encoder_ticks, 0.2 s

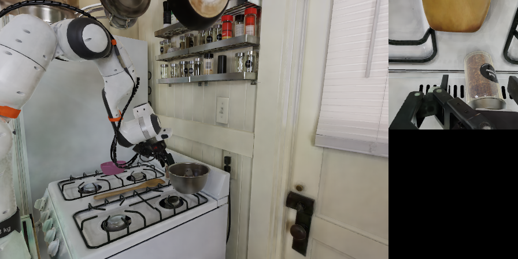R joints 11 29 5 -118 -47 167 59, 637 206 80, 41 -2 -91, 2 100 -1, 76. Camera 68 -656 451, 64 75 -17, 76 -64 2
2169,2383,2110,702,1513,3945,2722,76

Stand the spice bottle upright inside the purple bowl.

2181,2400,2097,716,1497,3959,2737,35
